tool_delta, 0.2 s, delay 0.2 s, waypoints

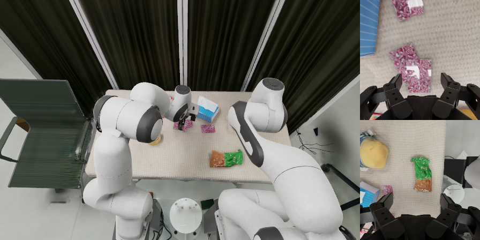R 299 845 432, -2 100 -2, -8 -2 -100, 85. L 24 1097 612, 1 100 -1, -22 0 -97, 71. Camera 1151, 1 86 50, 100 -1 0

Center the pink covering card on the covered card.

L499497507500498500500
